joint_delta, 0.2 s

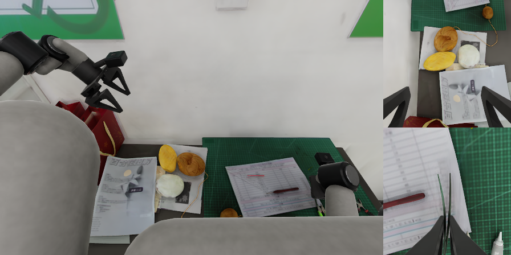R joints 29 9 19 -134 -49 79 -61, 365 -359 56, 34 -5 -94, -11 -99 1, 7. L joints -25 71 -8 -110 19 13 -89, 503 262 354, -2 -57 -82, -100 3 0, 79. Torso joints 687. Base. Camera 62 58 685, 70 1 -71, 0 -100 -2

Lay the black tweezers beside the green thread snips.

R563490515440507466500494 L500500500500500500500499 B500500500
